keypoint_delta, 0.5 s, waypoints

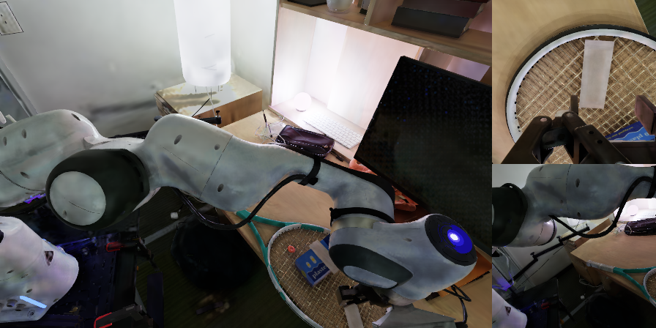R 263 635 196, -1 100 9, -100 -1 -8, 61. Camera 715, 0 69 72, 100 0 0

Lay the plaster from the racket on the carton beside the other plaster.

R502559507507501475498501486
